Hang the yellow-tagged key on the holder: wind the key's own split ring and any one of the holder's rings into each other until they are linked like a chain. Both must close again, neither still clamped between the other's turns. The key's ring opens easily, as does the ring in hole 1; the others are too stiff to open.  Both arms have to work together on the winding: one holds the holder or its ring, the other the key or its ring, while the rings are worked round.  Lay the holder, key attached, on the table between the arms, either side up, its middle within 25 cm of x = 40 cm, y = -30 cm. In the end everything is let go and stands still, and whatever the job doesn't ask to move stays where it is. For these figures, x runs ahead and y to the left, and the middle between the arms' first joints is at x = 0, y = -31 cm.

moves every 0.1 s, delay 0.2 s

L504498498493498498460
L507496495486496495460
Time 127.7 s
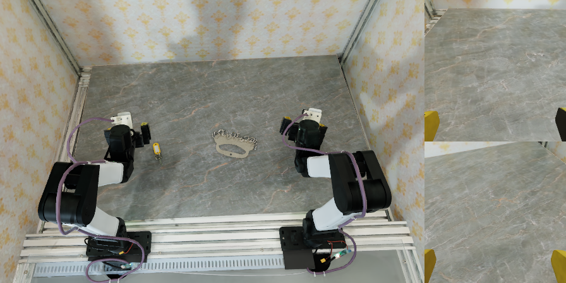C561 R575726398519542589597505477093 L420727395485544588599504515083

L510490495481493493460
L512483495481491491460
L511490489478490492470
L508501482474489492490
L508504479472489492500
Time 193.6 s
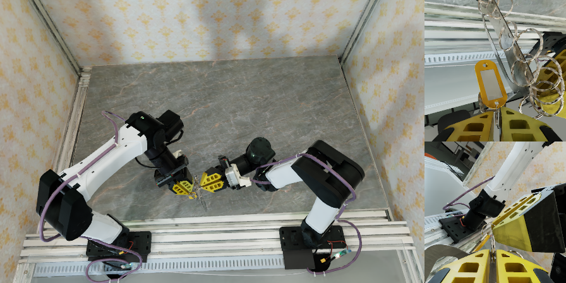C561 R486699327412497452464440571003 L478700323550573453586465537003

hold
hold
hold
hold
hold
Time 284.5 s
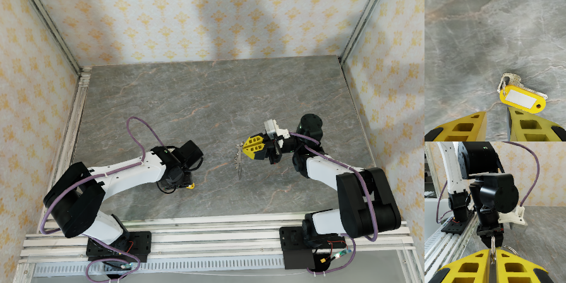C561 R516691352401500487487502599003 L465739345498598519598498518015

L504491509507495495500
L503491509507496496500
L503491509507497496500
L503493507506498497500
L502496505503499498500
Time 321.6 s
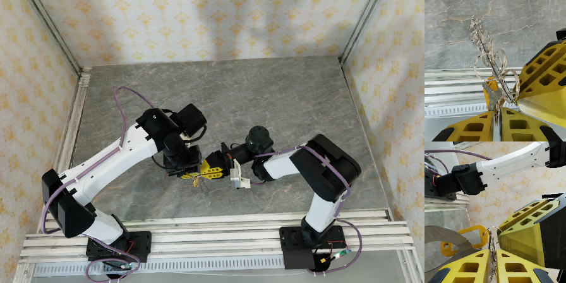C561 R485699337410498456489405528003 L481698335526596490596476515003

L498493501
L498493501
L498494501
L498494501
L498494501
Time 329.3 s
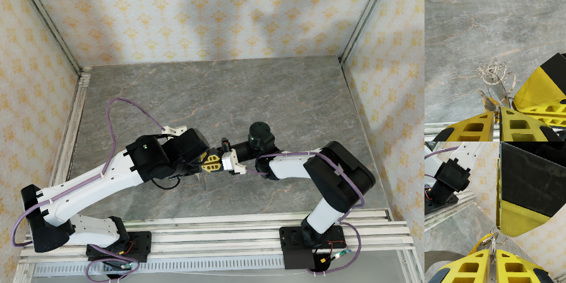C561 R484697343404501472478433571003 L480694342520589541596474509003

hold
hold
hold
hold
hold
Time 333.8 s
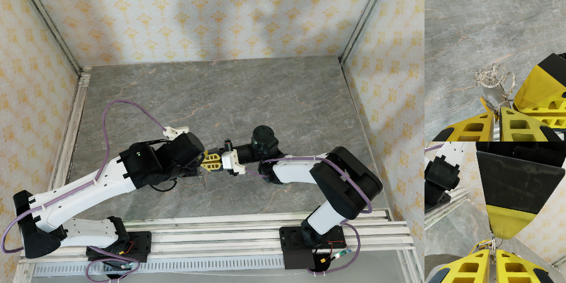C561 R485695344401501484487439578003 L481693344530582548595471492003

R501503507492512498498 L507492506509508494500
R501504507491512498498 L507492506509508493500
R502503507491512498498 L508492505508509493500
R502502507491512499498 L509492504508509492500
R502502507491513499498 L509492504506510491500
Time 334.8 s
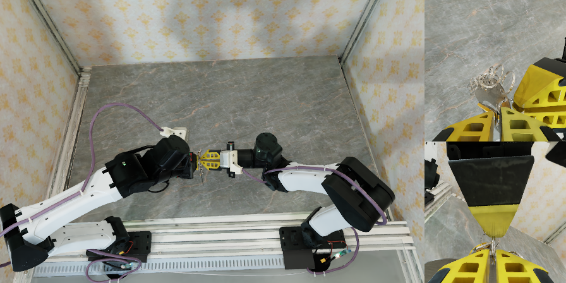C561 R485694346400501501501448585003 L481693345544573552590464475003

R504503507490513501498 L511489502505511489500
R504502507490513501498 L511489502505511489500
R504502507490513501498 L511488502505511488500
R504502508490513501498 L511488502504511487500
R505503508491513501498 L511487501504510487500
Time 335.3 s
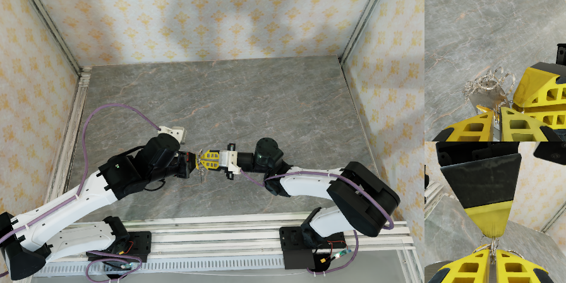C561 R485694346401501512510456589003 L481693347554568550584456468003

R505503507491513501498 L511487501505510487500
R505502507491513501498 L511486500505510487500
R505502507491514501498 L511486501505510487500
R506502507491514502498 L511485501505510487500
R506503507491514502498 L511485501505510486500
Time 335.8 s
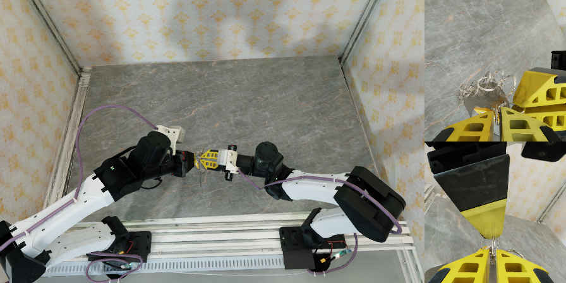C561 R485693347402502520518462591003 L481693347562562548579450464003

R505501505492511502498 L509487502505509488500
R504499503494509502498 L506488503505507490500
R504497501496507503498 L505489504505505492500
R503497500497505503498 L504489503505504493500
R503498500498504503498 L504490502505504494500
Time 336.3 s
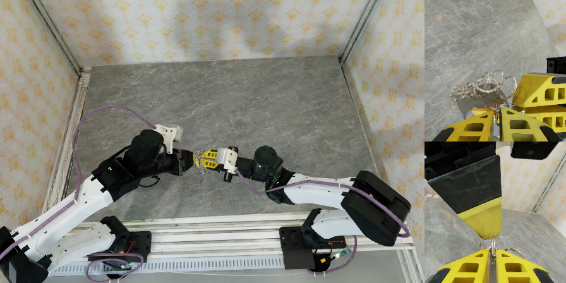C561 R486694347404504529526468591003 L481693348568558544573443462003

R504497500499503503498 L504490502505504495500
R504497500499503503498 L505489502505503495500
R504497501499503503498 L505489502505503495500
R504497501499503503498 L505489502505503496500
R503497501499503502498 L504490502505503496500
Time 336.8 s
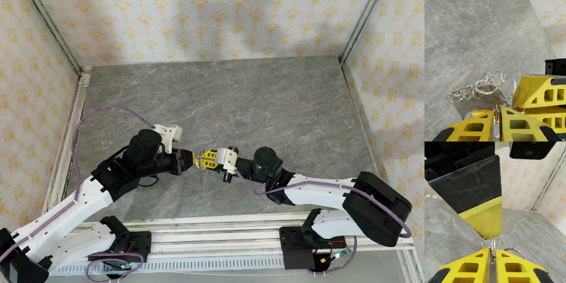C561 R486694347404504529527469591003 L481693348570557544572442461003

R502496501500503502498 L503491501504503497500
R501496502 L502493500503502497500
R501499502 L502496500
L502498500
R500502501
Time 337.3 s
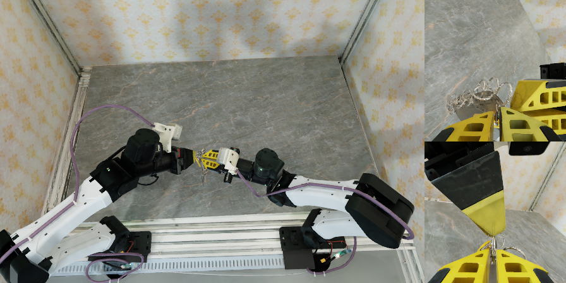C561 R486692347405502532530470591003 L482691349572552545569442457003

R500502501
R500503501
R500503501
R500503501
R500503501
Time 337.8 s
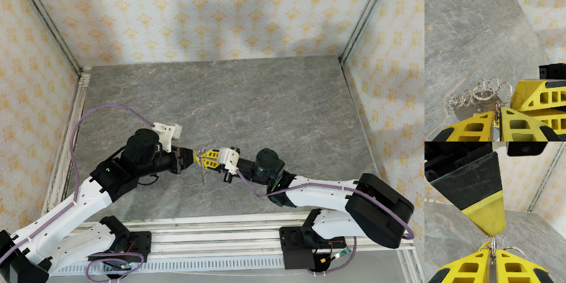C561 R487692347405502532530470590003 L482691349572552545569442457003

R500503500
R500503501
R500503501
R500502501
R499503500
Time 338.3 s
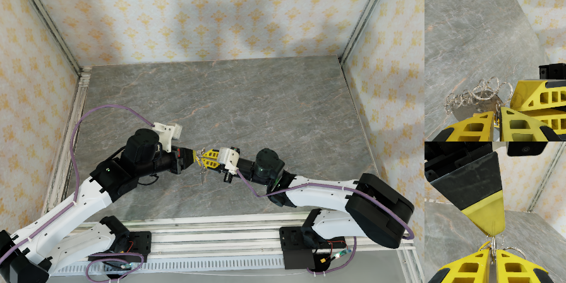C561 R487692347405502532530470590003 L482691349572552545569442457003

R499502500
R500502500
R500502500
R500502500
R500502501
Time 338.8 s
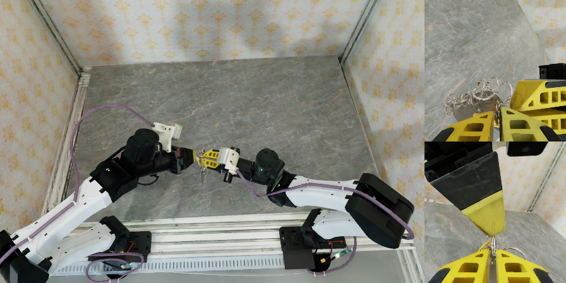C561 R487692347405502532530470590003 L482691349572552545569442457003

R500502500
R500502500
R500502500
R500502500
R500502501
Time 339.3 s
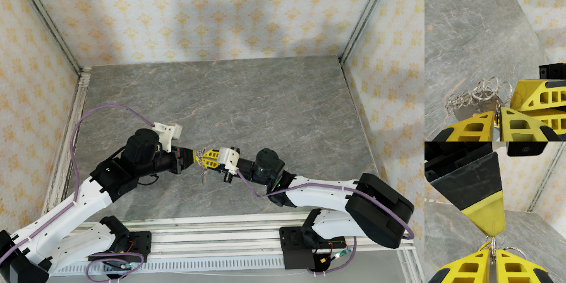C561 R487692347405502532530470590003 L482691349573552545569441457003

R500502500
R500502500
R499502500
R500502500
hold
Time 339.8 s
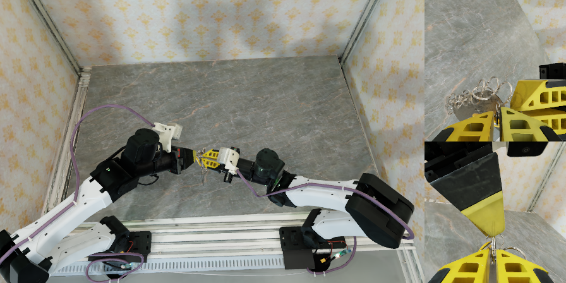C561 R487692347405502532530470590003 L482691349573552545569441457003

R500502500
R500502500
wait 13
R501501504497504501498 L502497499500503497500
R503500507495509502498 L505494498500505494500
R503500508493511503498 L505493498500506492500
R504500508493511504498 L506493498501506492500
R504498507493511504498 L506492499501506491500
R504497506493511504498 L506491499501506491500
R505496505493511505498 L507489499501506490500
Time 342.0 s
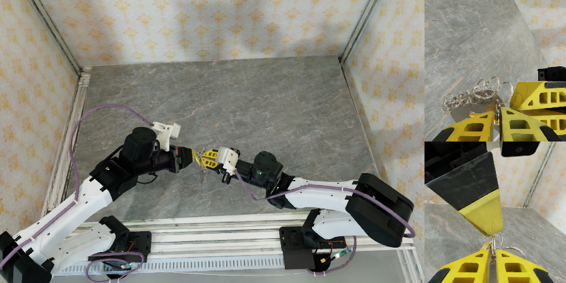C561 R486693348409502541539475589003 L482692350576549542564437457003

R505495505493511505498 L507489499501506490500
R506495505493510505498 L507488499501506490500
R505494504493510505498 L507488499500506490500
R505495504493510505498 L507488499500506490500
R505495503492510505498 L507489498499505490500
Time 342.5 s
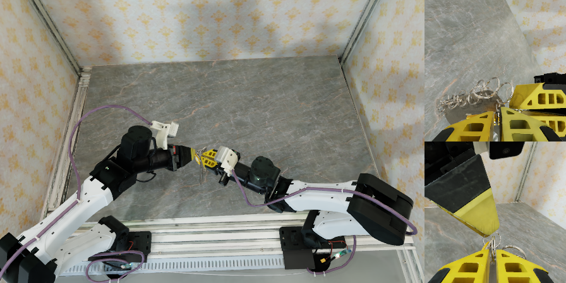C561 R487693349413502549548481586003 L482691351581545539559432456003

R504496503492509505498 L506490498499505490500
R504495503492509504498 L506489498499505490500
R503494503493509505498 L505489500500503490500
R502492503494508505498 L505488503500502490500
R502491503494508506498 L504487503501500490500
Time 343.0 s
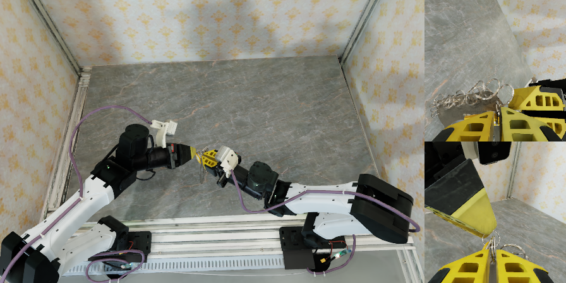C561 R487693349419503559558489581003 L483691351585539535552425458003

R501490503494508506498 L504486502502500491500
R500490503494507506498 L503486502503498491500
R499490503494507506498 L502485502503498491500
R499490502494506506498 L501485502503497491500
R498490502495506507498 L500485502503496491500
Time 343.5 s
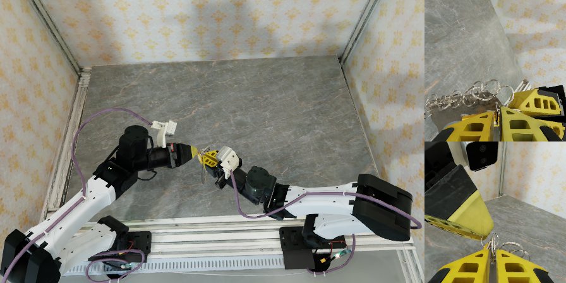C561 R488692349424503565565495576003 L483692352587534535547421460003

R497489502495506507498 L499485502503495491500
R497489502495506507498 L498485503504494492500
R495488500495505507498 L498486502504495493500
R493487499496503506498 L499489501504496494500
R494489499497502505498 L499491500503496496500
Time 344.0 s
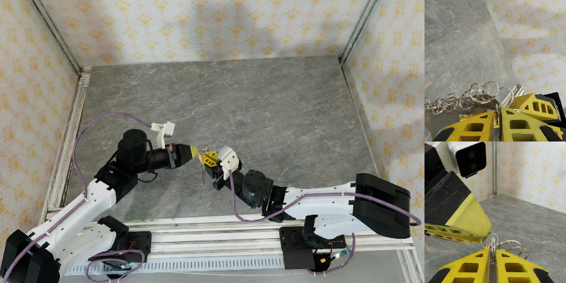C561 R488692349429503571571502571003 L484691352589528537542417463003

R494490500498500504498 L499491500503497497500
R495489500499500504498 L499491500504497498500
R494489500499499504498 L499491500504497498500
R494489500499499504498 L499491500504497498500
R495489500499499504498 L499491500504498498500
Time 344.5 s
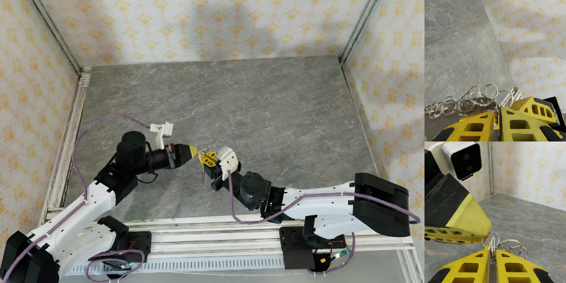C561 R488692348431504572572503569003 L483691352589527538541416464003

R495490500499499503498 L500492500503499498500
R496494499 L501495500
R497497499 L502498499
R498499498 L502499498
R499501498
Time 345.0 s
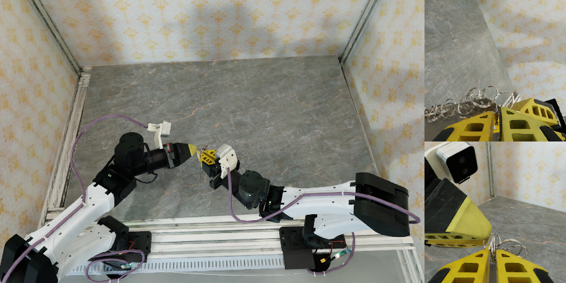C561 R487689349431502572572506569003 L483689352588525541541417462003

hold
hold
hold
hold
hold
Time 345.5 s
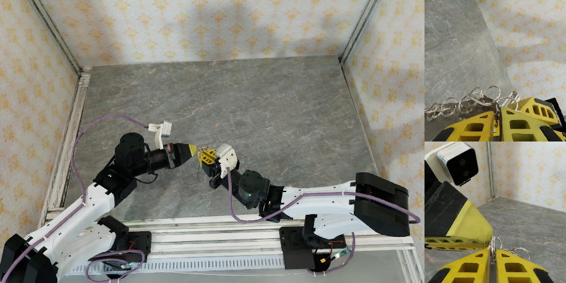C561 R487689349431502572572506569003 L483689352588525540541417462003

hold
hold
hold
hold
hold
hold
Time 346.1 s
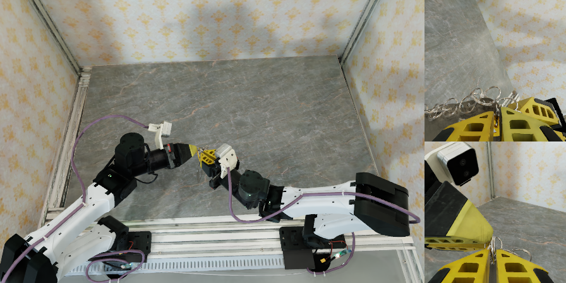C561 R487689349431502572572506569003 L483689352588525540541417462003

hold
hold
hold
hold
hold
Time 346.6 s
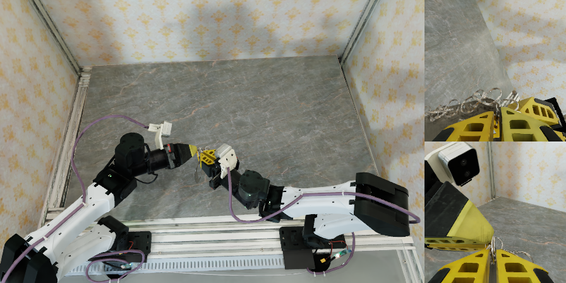C561 R487689349431502572572506569003 L483689352588525540540417462003

hold
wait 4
L499500500
L498500499
L498500499500499500514
L498500499500499500506
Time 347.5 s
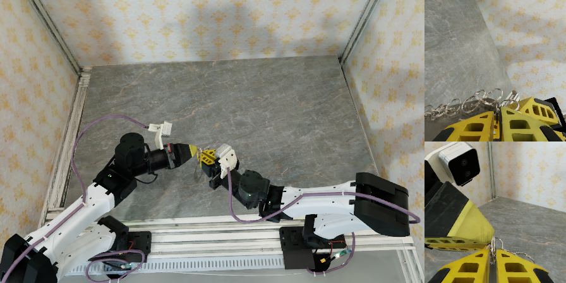C561 R487689349430502572572506569003 L483689352588525540540417462003

L498501501
R502494502502501504498 L497506502498498502500
R502492502502502504498 L497508503498497503500
R502492502502502504498 L497508503498497503500
R502492503502502504498 L497508503498497503500
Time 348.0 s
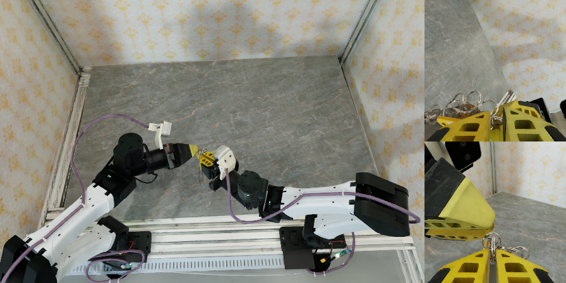C561 R487691348430505571571505570003 L484687351590522538537417459008

R501492502502501504498 L497508503498497503500
R501493502501501503498 L497508503498497503500
R501494502 L497508502498498502500
R501496502 L498507501
R501496502 L498505500
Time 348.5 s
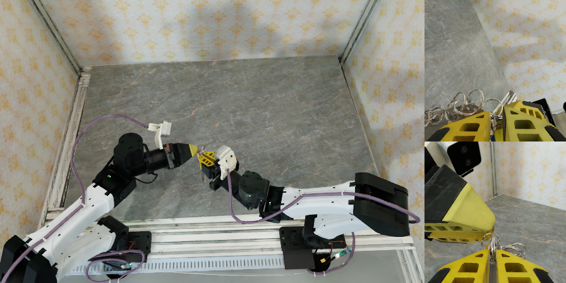C561 R487690348429503571571505570003 L483687351589523540539417461008

R501496502 L499505500
R500497501 L499504500
R500498501 L499503500
R500498501 L499503500
R500498501 L499502500
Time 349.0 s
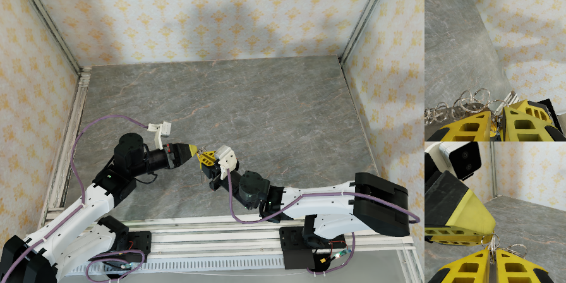C561 R487690348429503571571506570003 L483688351589524540540417462008

R500498501
R500498501
R500498501
R500498500
R500498500
R500498501
R500498501
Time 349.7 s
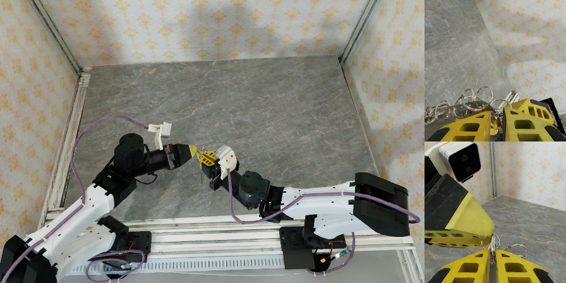C561 R487690348430503571571506570003 L483689351588524540540417462008

hold
R499498499 L501504496499503504500
R499498500 L500507494498505506500
L501508494497506507500
L501501495498507506500
L502495499499507506500
L502494501499507506500
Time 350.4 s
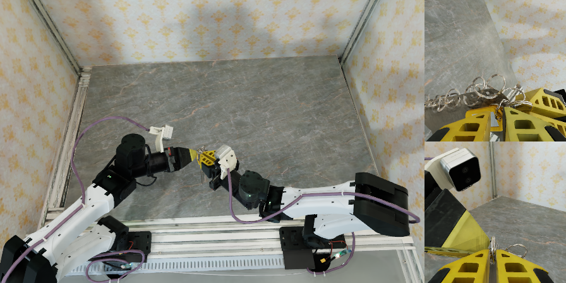C561 R487689348430502571571506570003 L483692349588531535544418462008

L502495501499507506500
L501497500498508506500
L501497499498508507500
L501497499498508507500
L501496499498508507500
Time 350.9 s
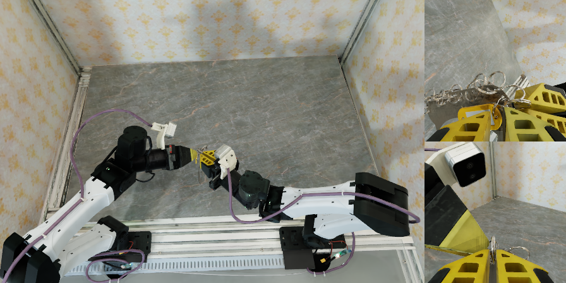C561 R487689348430502571571506570003 L483692349588538529547421461008

L500497499498507506500
L500497499497507506500
L501497499497507506500
L501497499497508506500
L501497499497508506500
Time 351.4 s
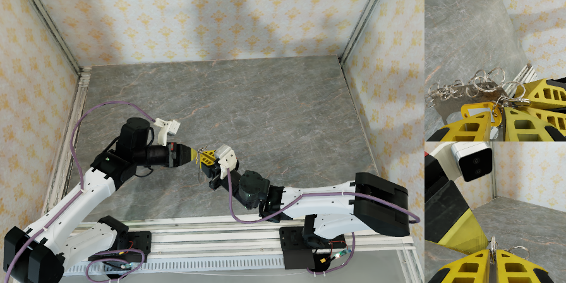C561 R487689348430502571571506570003 L483691349586547521552425458008

L500497499497508506500
L502494502498507505500
L504491504499506503500
L504491504499504501500
L503493502499503500500
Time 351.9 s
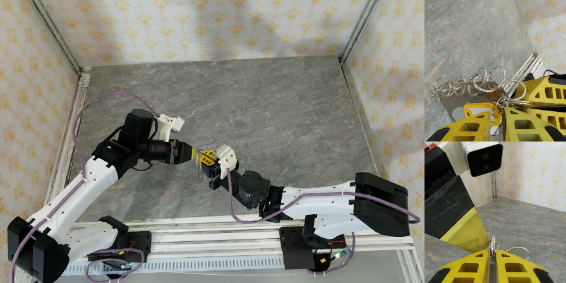C561 R487689348430502571571506570003 L483691349583554515554429455008

L502494501
L502494502
L502494502
L503494502
L502495502
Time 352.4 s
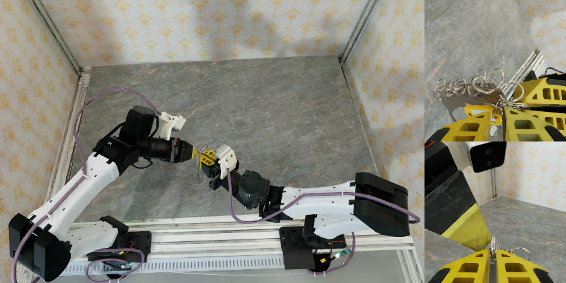C561 R487689348430502571571506570003 L483690349583554515554429455008

L502496501
L502497500
L501498500
hold
hold
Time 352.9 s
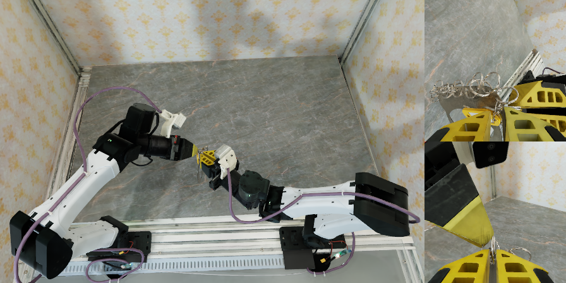C561 R487689348430502571571506570003 L483689350583554513553428455008

hold
hold
L502498498497502497500
L503497496494504494500
L503497496493504493500
L503497496493504493500
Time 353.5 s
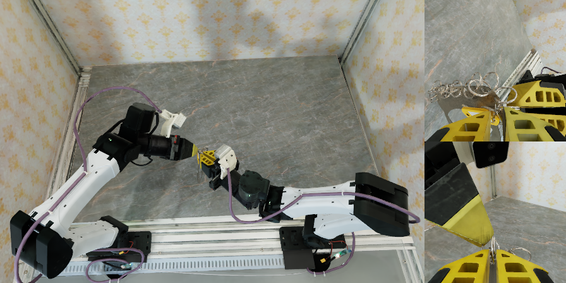C561 R487689348430502571571506570003 L483689350585552511551426456008

L503497497493504493500
L502499498492503493500
L502499499492502493500
L502499499492502493500
L501500499492502493500
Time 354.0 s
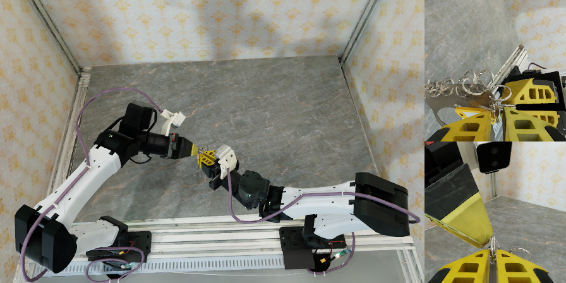C561 R487689348430502571571506570003 L484688349589546503543419460008

L501501499491502492500
L501501499491502493500
L501502498491502493500
L501503498491503493500
L501503498491503493500
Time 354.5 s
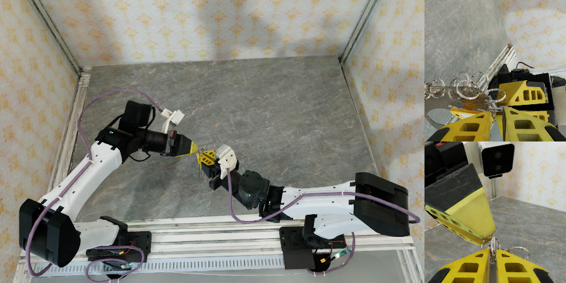C561 R487689348430502571571506570003 L484688350592540497537413466008

L501504498491503493500
L500504497491502493500
L500505497491502493500
L500505497490503493500
L500505497489503493500
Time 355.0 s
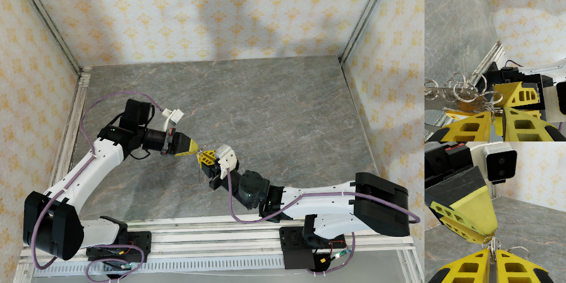C561 R487689348430502571571506570003 L484687351594532492529408472008

L500505497489503493500
L500508496490502495500
L499511497490501497500
L499511497492501498500
L499511496493501499500
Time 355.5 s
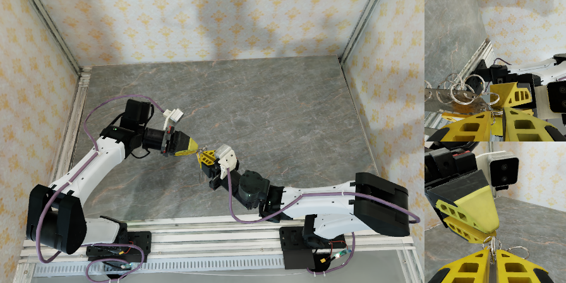C561 R487689348430502572571506570003 L484687351596523487520404479008

L499511496494500500500
L499511496494500501500
L499511496494499501500
L499511496494499501500
L499510496495499502500
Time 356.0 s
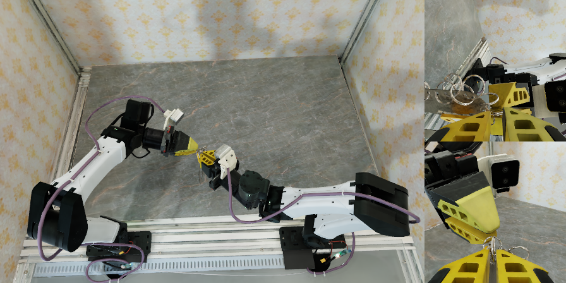C561 R487689348430503572572506570003 L484688351597522486519404481008

L499505497497500501500
hold
hold
hold
hold
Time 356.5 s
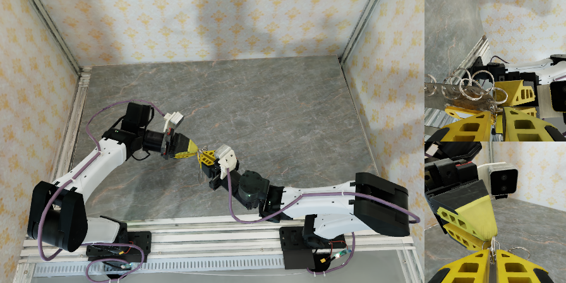C561 R487689348430503572572506570003 L484689350597522486519403484008

hold
hold
hold
hold
hold
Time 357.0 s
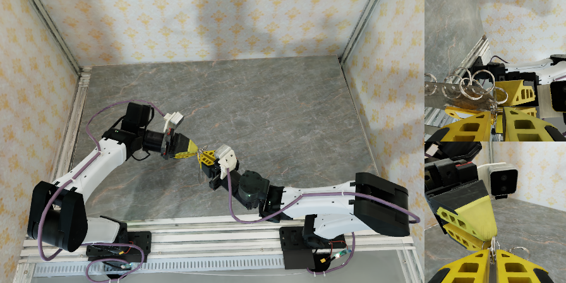C561 R487689348430503571572506570003 L484690350597522486520403484008

hold
hold
hold
hold
hold
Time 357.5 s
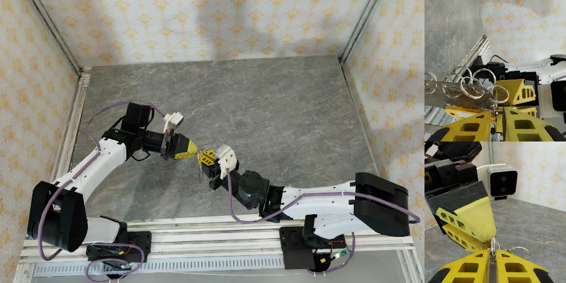C561 R487689348430503571572506570003 L484690350596522486520403485008

hold
R497500497500495500498 L500500501499499501500
R495501494500490500498 L500501501498499501500
R495501493500488500498 L500501501497498502500
R496501493500487500498 L500501501496498502500
R496500492500487500498 L500501502496497502500
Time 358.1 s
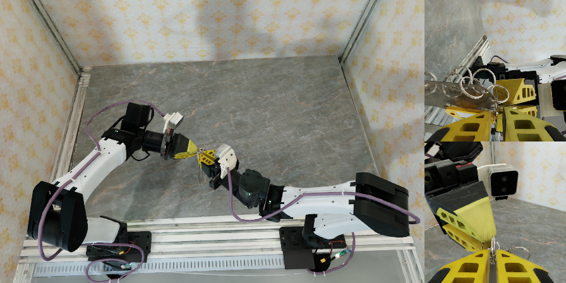C561 R486689349428503569569506572003 L483690350597522486520403485008

R496500492500487500498 L500501502496497502500
R496500492500487500498 L500501502496497502500
R496500492500486500498 L500501502497497502500
R496500491500486500498 L500501502497497502500
R496500491500486500498 L500501502498497502500
